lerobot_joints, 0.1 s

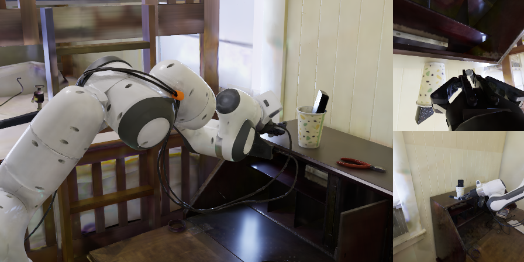R joints -32 38 41 -100 -29 189 -1, 840 111 156, 82 33 -47, -37 93 0, 17. Camera -193 -897 613, 56 77 -30, 81 -59 0
{"j1.pos": -31.9, "j2.pos": 38.1, "j3.pos": 41.1, "j4.pos": -99.8, "j5.pos": -29.1, "j6.pos": 189.2, "j7.pos": -0.6, "grip.pos": 20}

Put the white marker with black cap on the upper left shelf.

{"j1.pos": -32.2, "j2.pos": 37.5, "j3.pos": 41.3, "j4.pos": -100.5, "j5.pos": -29.2, "j6.pos": 189.5, "j7.pos": -0.4, "grip.pos": 0}
